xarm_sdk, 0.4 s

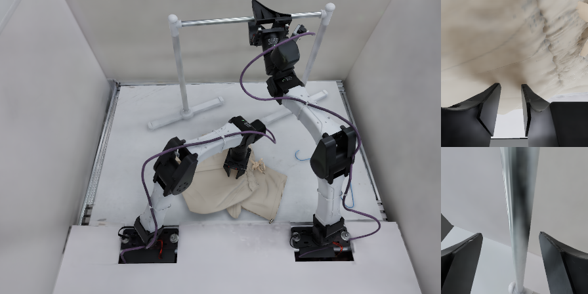R 570 -61 491, 91 12 39, 39 6 -92, 72. L 222 0 70, -3 3 -100, -32 -95 -2, 25. Camera -161 47 956, 49 0 -87, -1 -100 -1
right.set_servo_cartesian([570.4, -61.2, 491.3, -67.0, 0.5, -82.6])
right.set_gripper_position(696)
left.set_servo_cartesian([222.3, 0.3, 70.0, -178.7, 2.1, -18.6])
left.set_gripper_position(241)

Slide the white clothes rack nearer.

right.set_servo_cartesian([576.2, -53.0, 483.7, -68.6, -0.1, -82.6])
right.set_gripper_position(703)
left.set_servo_cartesian([222.1, 1.5, 61.9, -179.3, 1.0, -18.2])
left.set_gripper_position(232)
